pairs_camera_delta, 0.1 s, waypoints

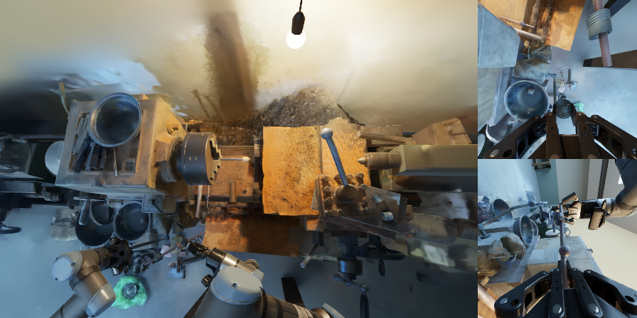R -211 328 911, -89 -38 24, -12 -32 -94, 11. L -455 385 944, 9 27 96, 24 93 -29, 29. Camera 1050, -13 -23 -97

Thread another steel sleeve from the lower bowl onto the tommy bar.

R: position x=+1 y=+0 z=+0 rotation rx=+0.1 ry=+0.3 rz=-0.1 grip=-11 | L: position x=+55 y=+38 z=-49 rotation rx=+0.4 ry=-2.7 rz=-12.2 grip=-28
